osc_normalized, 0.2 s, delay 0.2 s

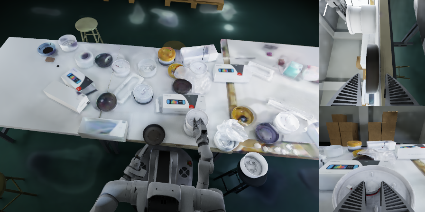R 576 -216 163, 94 8 -34, 9 -100 0, 34. L 376 138 19, 91 -41 0, 0 0 -100, 55. Camera -112 25 1411, 53 3 -85, 10 -99 2

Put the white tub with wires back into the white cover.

[0.001, 0.000, -0.063, 0.000, 0.000, 0.000, 0.51, 0.000, 0.000, 0.000, 0.000, 0.000, 0.000, 0.08]
